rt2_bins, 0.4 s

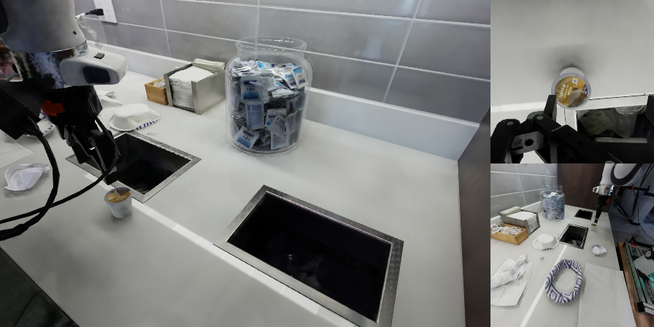R 381 -174 93, -1 3 -100, 3 100 3, 87. Camera 233 -598 389, 66 45 -60, 58 -82 1

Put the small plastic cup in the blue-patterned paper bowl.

0 129 121 118 126 128 129 1
